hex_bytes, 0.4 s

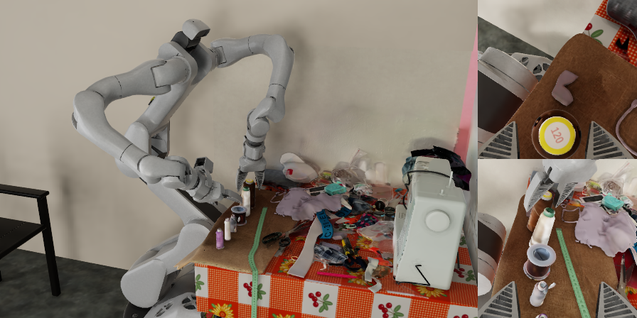R -38 703 1497, 44 60 67, 90 -26 -35, 87. L 39 764 1760, -9 92 37, 97 0 22, 77. Base. Camera 865, 0 34 94, 100 0 0

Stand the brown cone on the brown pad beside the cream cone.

80080080080080080043A84C7D35A381081480A594800800800
